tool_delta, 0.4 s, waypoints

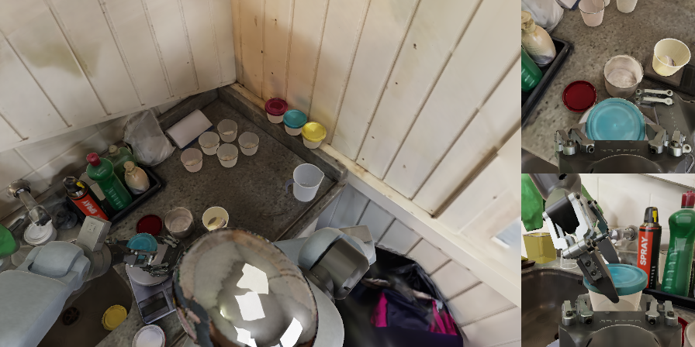R -322 892 337, -95 21 24, 25 0 97, 66. L -309 863 336, 18 87 46, 93 0 -37, 80. Camera 1200, 0 83 55, 100 0 0

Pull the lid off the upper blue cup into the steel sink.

R500500500500500500459 L500500500500500500459
